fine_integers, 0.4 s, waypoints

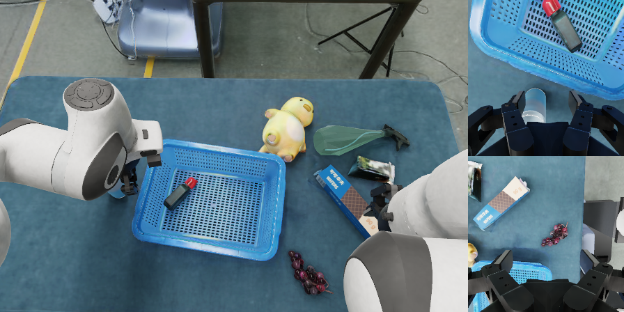R 334 -250 307, 0 1 -100, -100 1 0, 85. L 489 234 143, -3 10 -99, -96 -26 0, 56. Camera 238 -27 858, 40 3 -92, 5 -100 -1
33361,-25001,30711,-22111,22254,51,8490,48859,23428,14307,-24439,18635,1329,5598

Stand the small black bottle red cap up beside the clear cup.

33358,-25001,30707,-22112,22255,52,8491,49248,14057,13161,-27836,10860,4649,5600
